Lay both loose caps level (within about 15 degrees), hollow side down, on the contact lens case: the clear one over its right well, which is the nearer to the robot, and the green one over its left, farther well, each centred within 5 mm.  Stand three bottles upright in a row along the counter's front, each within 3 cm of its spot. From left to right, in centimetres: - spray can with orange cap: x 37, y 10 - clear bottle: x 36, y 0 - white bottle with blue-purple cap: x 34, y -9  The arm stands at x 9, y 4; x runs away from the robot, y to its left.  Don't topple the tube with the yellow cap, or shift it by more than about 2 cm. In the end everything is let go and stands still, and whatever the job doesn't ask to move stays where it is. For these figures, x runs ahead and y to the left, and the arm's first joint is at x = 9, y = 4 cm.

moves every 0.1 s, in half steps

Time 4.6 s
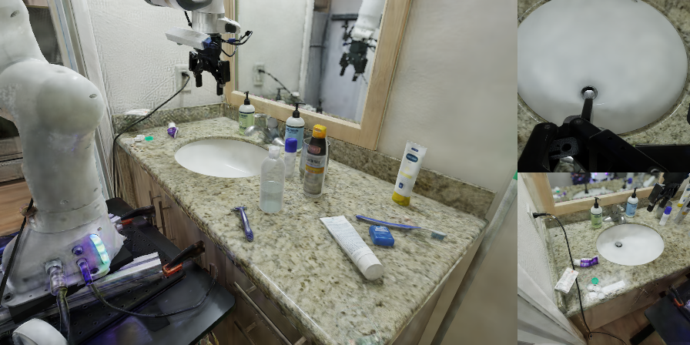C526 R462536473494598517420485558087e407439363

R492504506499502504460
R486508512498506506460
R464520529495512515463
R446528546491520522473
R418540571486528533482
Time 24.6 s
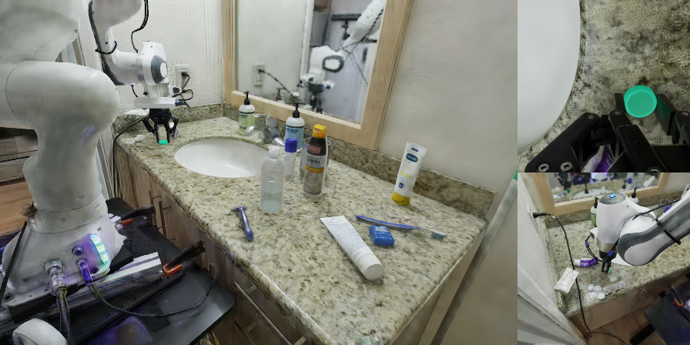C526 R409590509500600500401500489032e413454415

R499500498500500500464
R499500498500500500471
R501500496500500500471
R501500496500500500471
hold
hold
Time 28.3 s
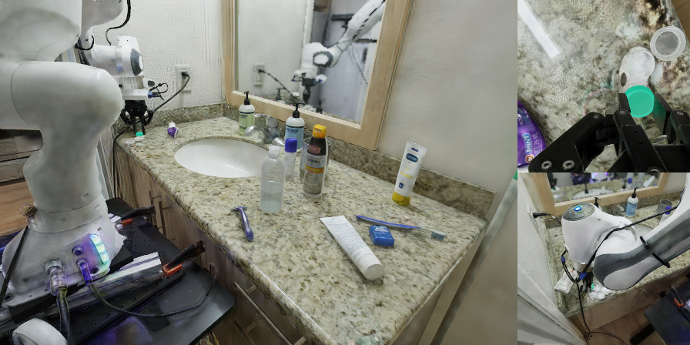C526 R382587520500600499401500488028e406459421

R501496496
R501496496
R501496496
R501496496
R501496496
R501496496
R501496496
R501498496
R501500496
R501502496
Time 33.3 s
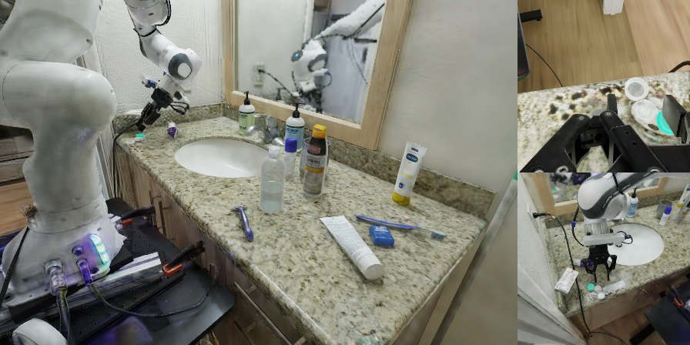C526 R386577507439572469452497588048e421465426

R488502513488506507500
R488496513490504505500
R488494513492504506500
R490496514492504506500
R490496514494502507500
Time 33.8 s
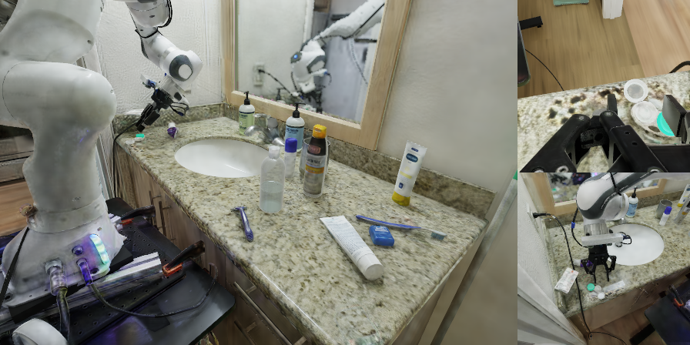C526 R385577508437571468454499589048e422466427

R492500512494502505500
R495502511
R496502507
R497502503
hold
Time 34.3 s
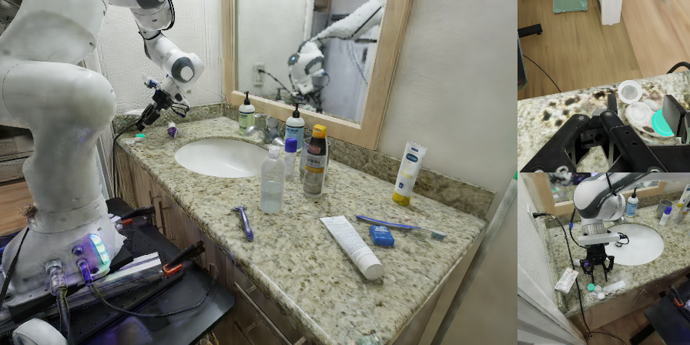C526 R385577509435569467455500589048e422468429

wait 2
R501498496
R501498496
R501498496
R501496496
R501496496
R501496496
R501496496
R501498496
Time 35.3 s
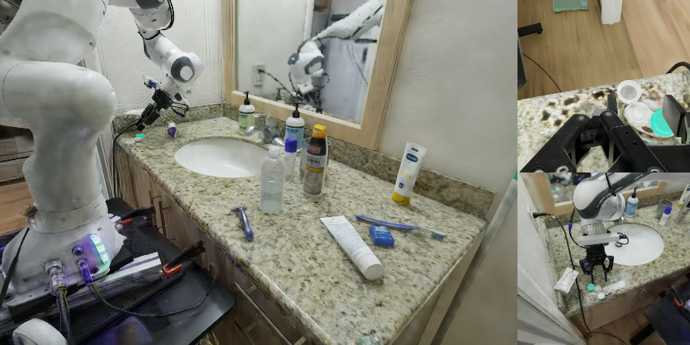C526 R385577510436569467454500589048e422468429

R501498496
R499500496
R499500496
R499502496
R499502496
hold
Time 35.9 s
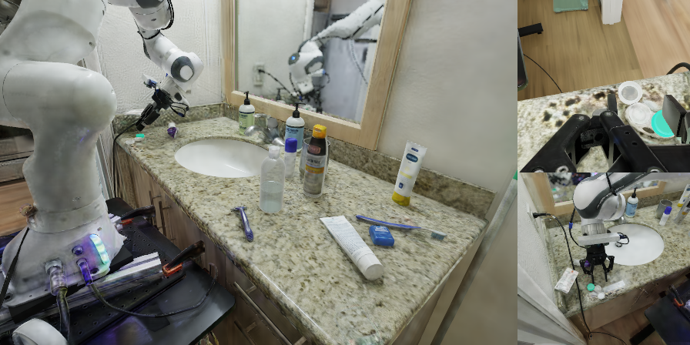C526 R385577509436569467454500589048e422468429

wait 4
R498506501
R494510498
R487520496
R481528494
R476534495
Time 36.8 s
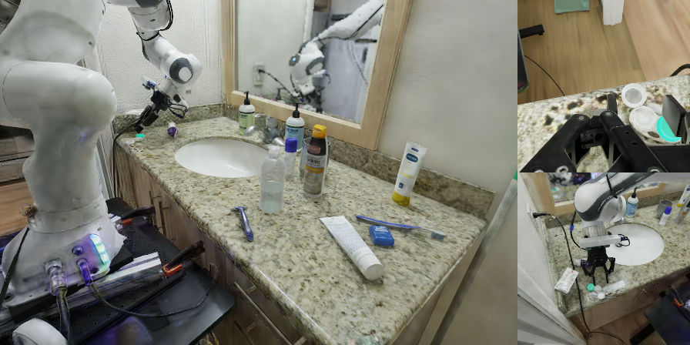C526 R383579508436569466455501589048e421468429

R475538494
R475540494
R474540496
R474540496
R473542498
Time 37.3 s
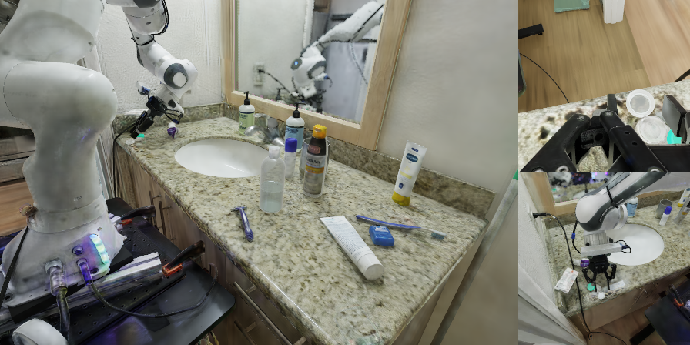C526 R380584505436569466455503589048e420468429

R477538501
R480534504505498504500
R485524508505498504500
R491518510505498504500
R493514510505498504500
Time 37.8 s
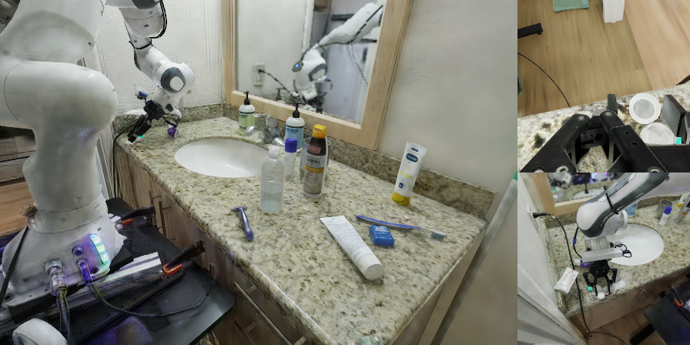C526 R378587504436569466455502589048e419468430

R492512512505498504500
R493512510503496503500
R493512508
R495510509
R499506510
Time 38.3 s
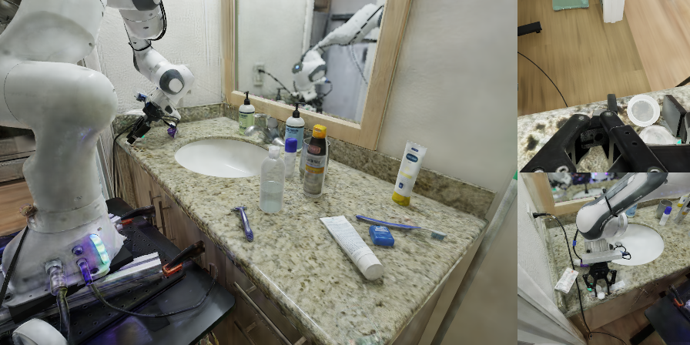C526 R376588504436569466454501589048e419469430

R501502511
R503498509
R505496506
R504496499
R503496497
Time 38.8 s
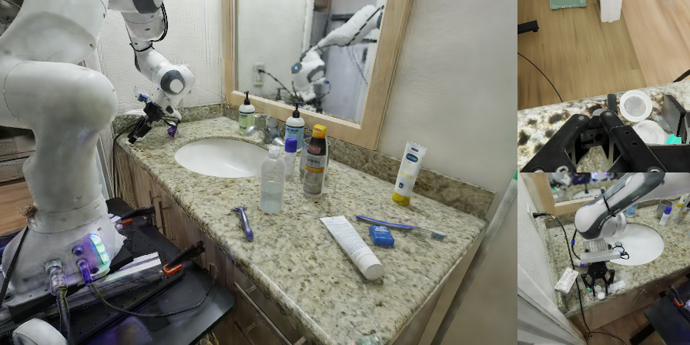C526 R377589506436569467454500589048e419470431

R502498494
R500498492
R500498492
R502498494
R501498496
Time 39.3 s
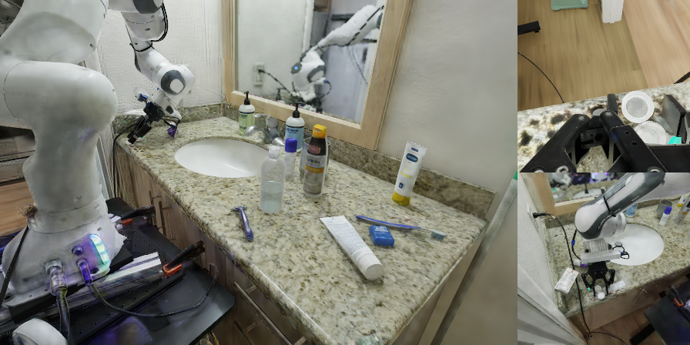C526 R377589505436569467454500589048e419470431

hold
hold
hold
R500498500500502500460
R500498500500502500460
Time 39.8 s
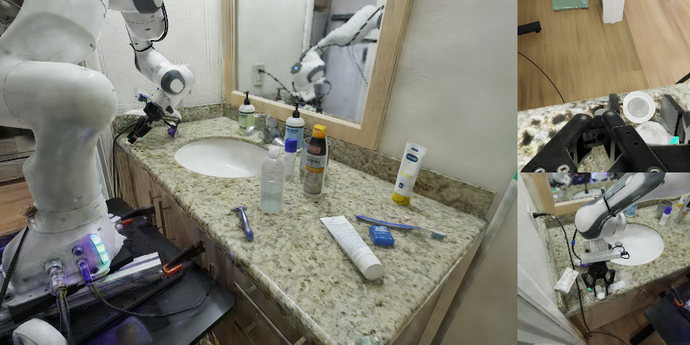C526 R377589505436569466454500589045e419470431

R500498500500502500460
R500498500500502500464
R498500499500502500470
R498500499500502500470
R498500499500502500470
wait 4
R498490499504500501490
R498480499505498504490
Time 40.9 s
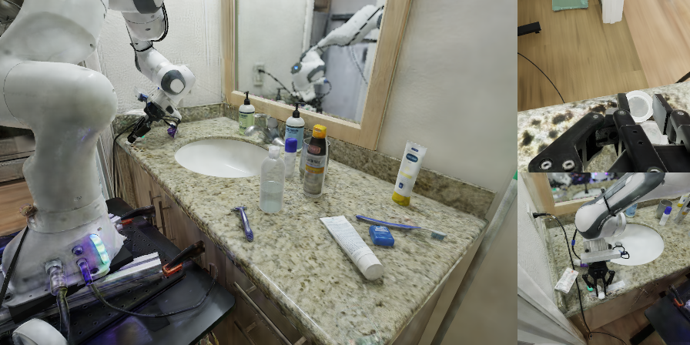C526 R377588505436569467454500589029e420470431

R502454499517490512490
R509430498528484519490
R528428498556468536490
R546434493581454551490
R558458488596450556490
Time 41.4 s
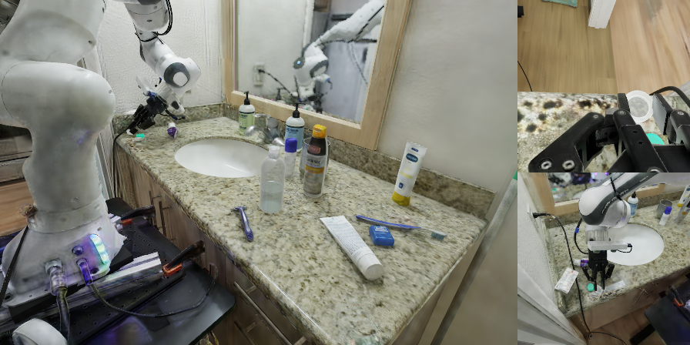C526 R378579508430566473446476581029e423466427

R550480486580458545490
R550494486587460543490
R530500490568468531490
R531500495583466531490
R523500499568474523490
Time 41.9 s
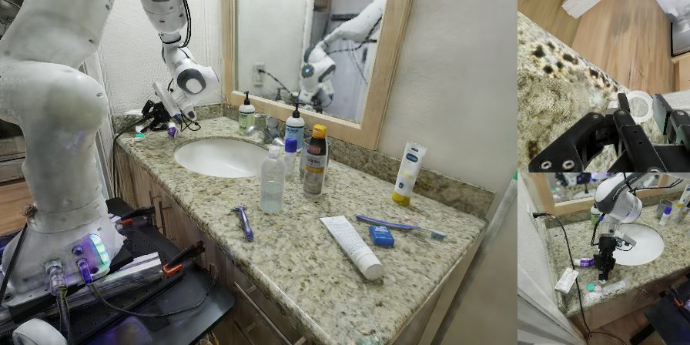C526 R388577507418555485444429544029e432464423

R533502502584472527490
R529506502569478521490
R538508505587478524490
R530510505570482517490
R538510507587480522490
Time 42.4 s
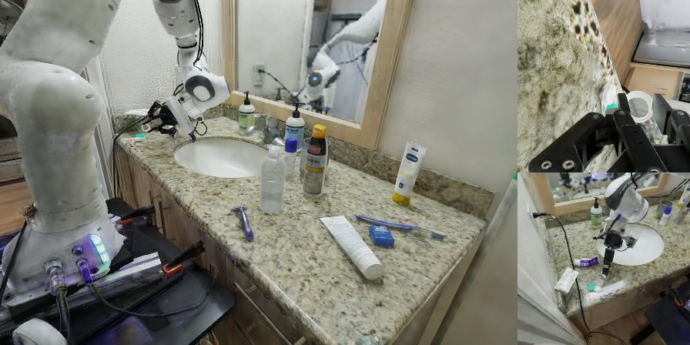C526 R395576507411545498455411495029e440465420

R529510507573484516490
R537510509591484517490
R529510507573488514490
R538508507592486515490
R530508505574488512490
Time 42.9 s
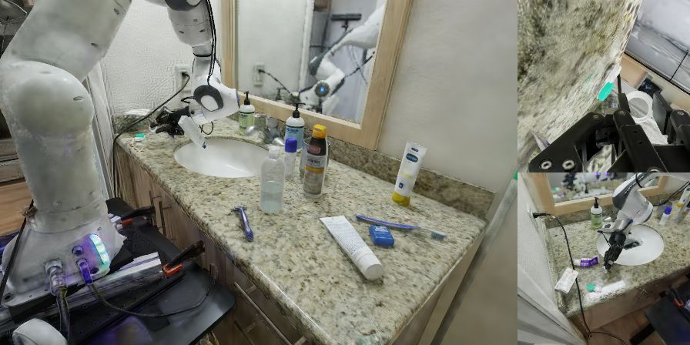C526 R401577508407537508464419455029e447467418

R534512506595488512490
R538518507612490511490
R534532506620492509490
R530544505620496509490
R518552503605500507490
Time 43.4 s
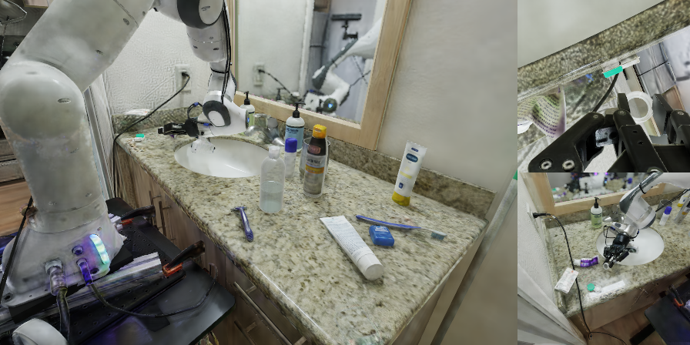C526 R408581508405522523470465411029e458475416

R507554506589502504490
R500542508566502503490
R498532512550502500490
R499518516534502500490
R503510518521502498490
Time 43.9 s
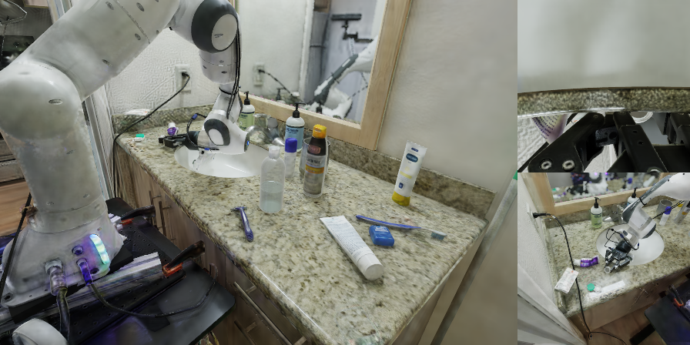C526 R408587507405511529470493405029e465484416

R506506516515502498490
R506504514511502497490
R507506512509500497490
R505508510509500498490
R503508509507500498490e509514498
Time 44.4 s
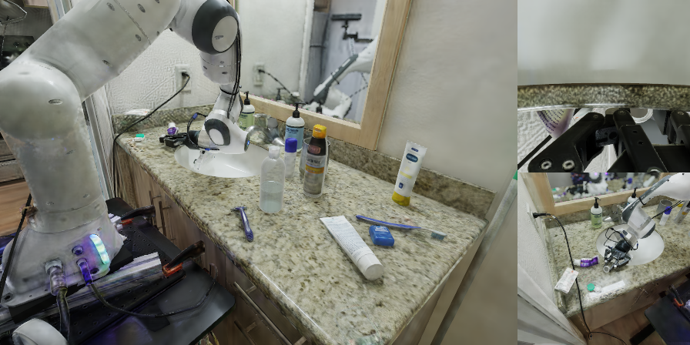C526 R409587508405511530470498405029e465485416

R502508507
R499508502
R501506498
R501504496
R501502496
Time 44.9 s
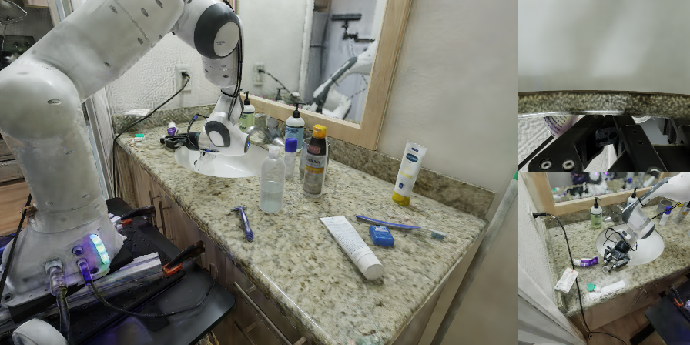C526 R409588509405510531469500405029e467486416

hold
R499500498498500499519
R499500498498500499519
R499500498498500499519
R499500498498500499512
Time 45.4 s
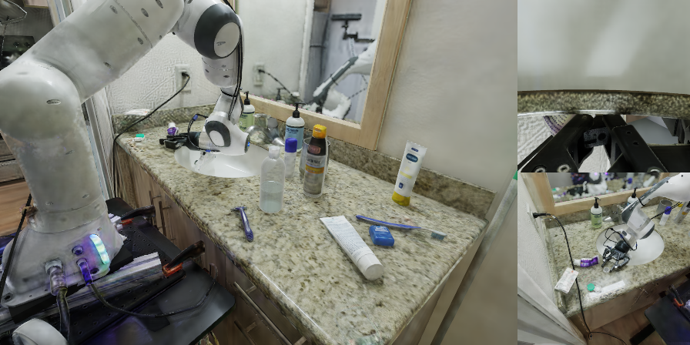C526 R409588509405510530469501405046e467486416

hold
hold
hold
hold
hold
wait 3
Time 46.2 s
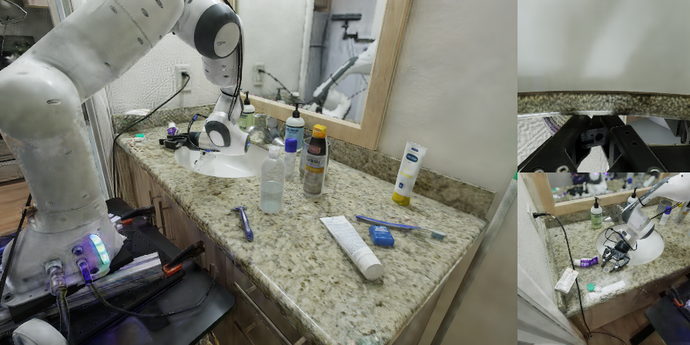C526 R409588509405510530469500405048e467486416

R499496498496500499500
R501494498491500495500
R501488498481502486500
R501484498471504479500
R499476496456508466500
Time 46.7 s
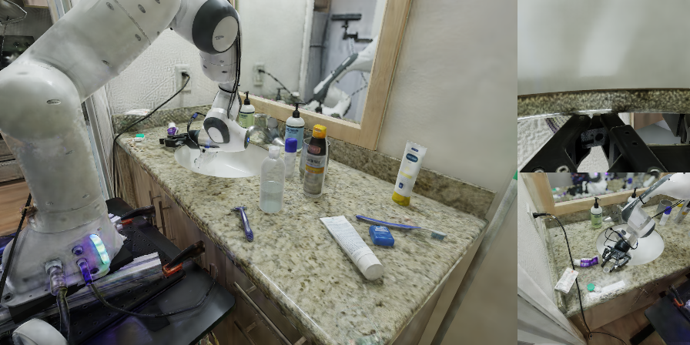C526 R409588510406517531467492406048e464482415

R497472495444510456500
R496470493435516447500
R494472492430520441500
R496478486431526439500
R499482483431530437500
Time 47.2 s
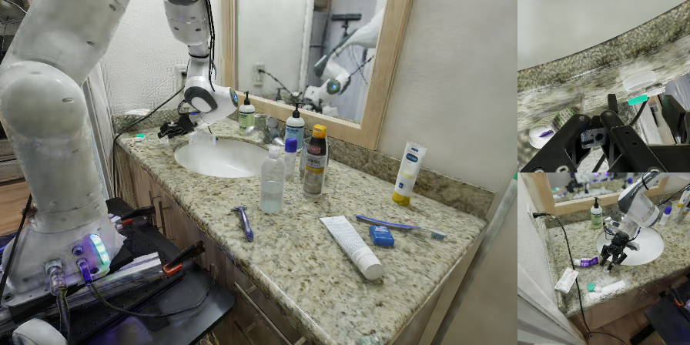C526 R409586511419552526454469417048e448465414

R503486482435538439500
R507490483439542438500
R508492486443548439500
R508492488448550438500
R507494490456552439500
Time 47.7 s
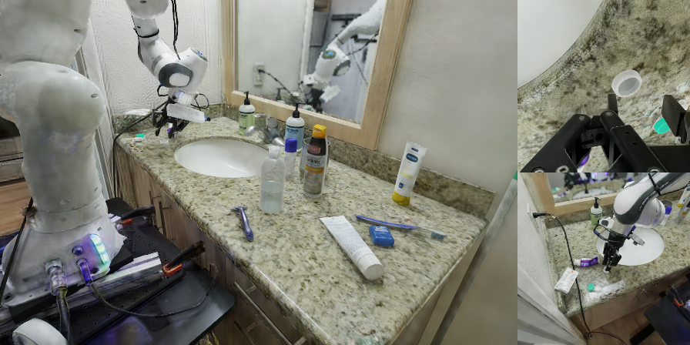C526 R409585509455589513420467450048e426453410

R508494494460554440500
R508496494469552445500
R507498496474548448500
R509498498482540457500
R508498502486534464500
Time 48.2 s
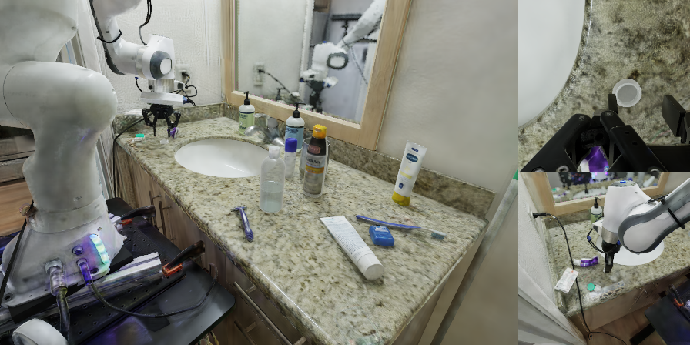C526 R408584508488599504403489477048e416451410

R509498505489524476500
R511496503491518483500
R511498503493510489500
R511498503493506494500
R510500503493504496500
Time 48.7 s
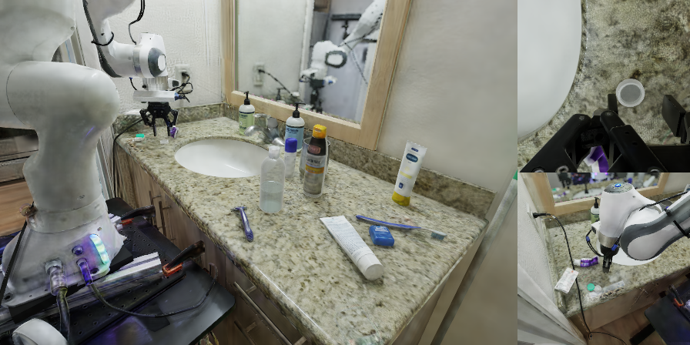C526 R409584508498600503401499488048e413451410

R508500502493502496500
R506500502493502496500
R503502505
R501504504
R501506504
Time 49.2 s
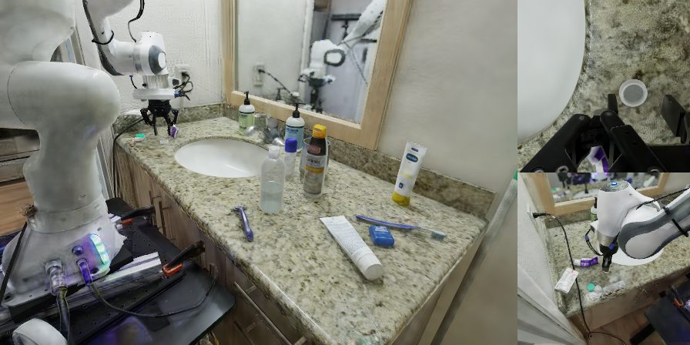C526 R410583508500600500401500489048e412451410

R501508502
R501506502
hold
hold
hold
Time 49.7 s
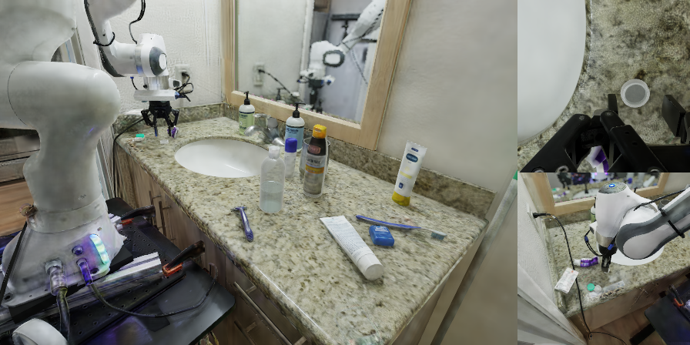C526 R410584509500600499401500489048e412452412

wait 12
R499504498
R499512498
R499526498
R501540498
R501544498
R499544502
R501534504
R501524504
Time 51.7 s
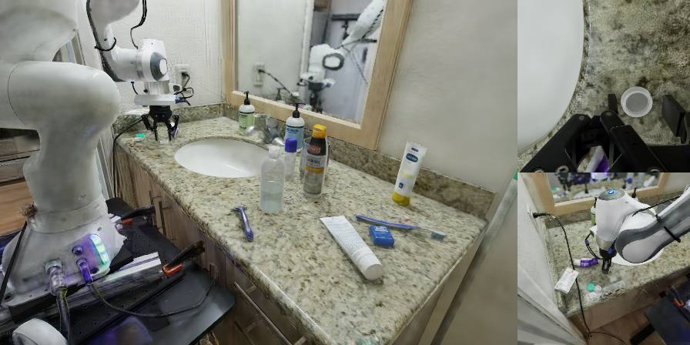C526 R410588508500600498401500489048e412453414

R501516504
R501512504
R501512504
R501512504
R501512502
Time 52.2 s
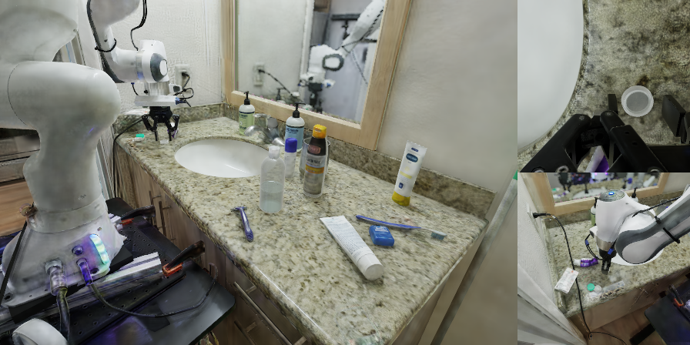C526 R410589509500600499401500489048e412453414

R502510501
R502508501
hold
hold
hold
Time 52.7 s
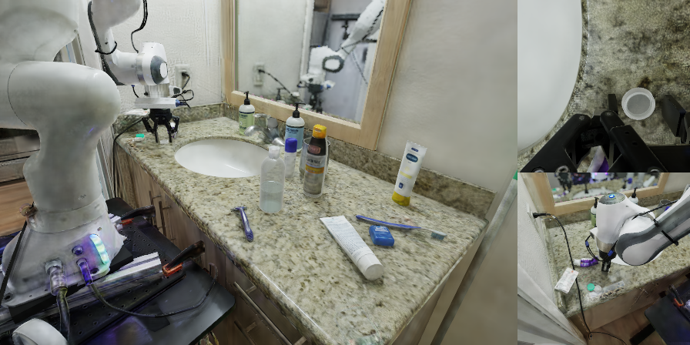C526 R410591509500600499401500489048e412454415

hold
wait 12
R500496500500500500460
R500496500500500500460
R500498500500500500460
R500498500500500500465
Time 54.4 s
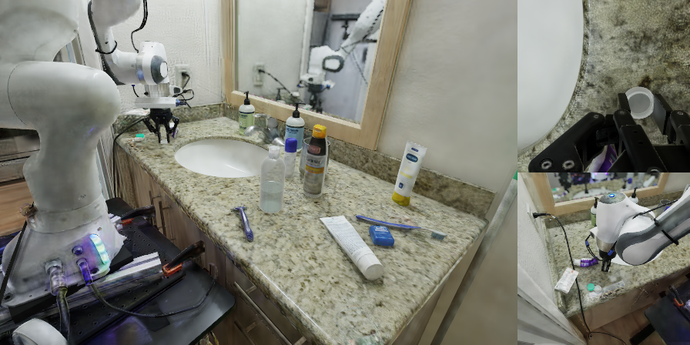C526 R410590509500600500401500489029e412454415

R501500498499500502471
R501500498499500502471
R499500498499500502471
hold
hold
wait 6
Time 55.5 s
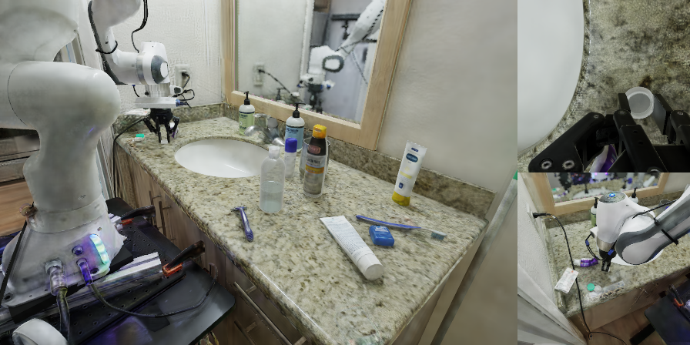C526 R410590509500600500401500490029e412454415

R494494498
R492486500
R477470499
R462456501
R430460502
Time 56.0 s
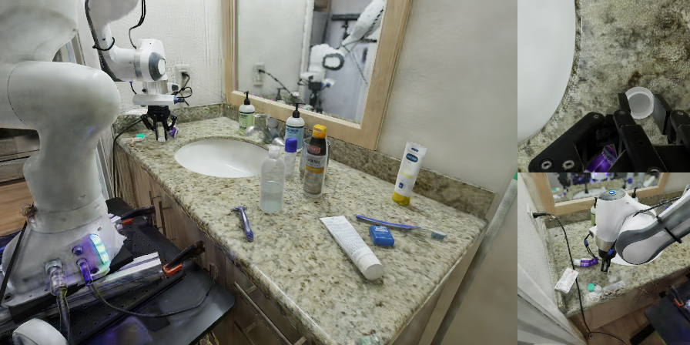C526 R407587509499600500401499488029e411453413

R404468507
R393486509
R392502511
R411510513
R429516514499504496490
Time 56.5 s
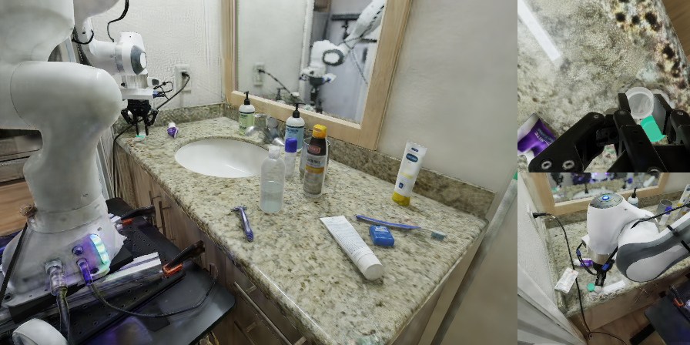C526 R388583509498600500401498487029e407452412

R453518517497504495490
R470518518497504495490
R484516518497504495490
R493514517499504496490
R497512516500504494490
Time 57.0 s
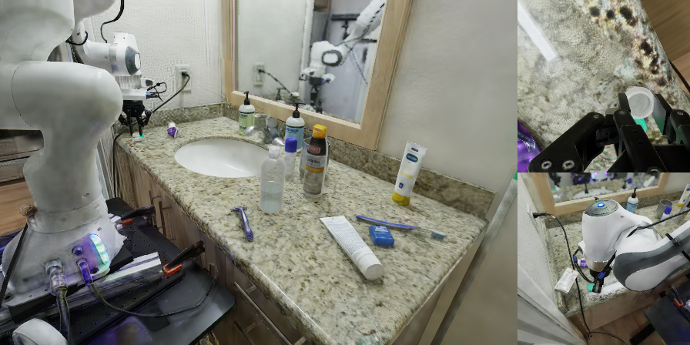C526 R383584509498600500401498487029e405453413

R498510514500504494490
R498510514500504494490
R498510514499504496490
R498510512
R499510510
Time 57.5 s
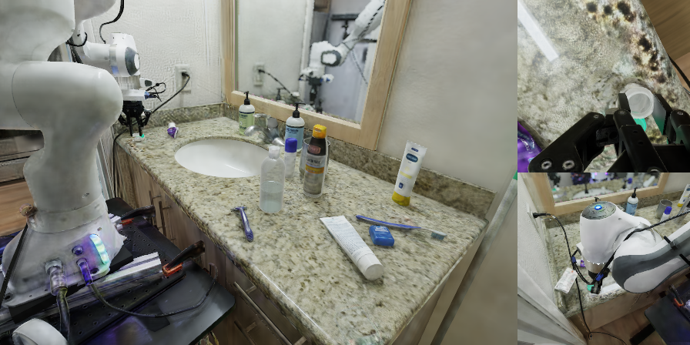C526 R383585510499600500401499489029e405453414

R502506507
R503502503
R504498501
R502496499
R501496496
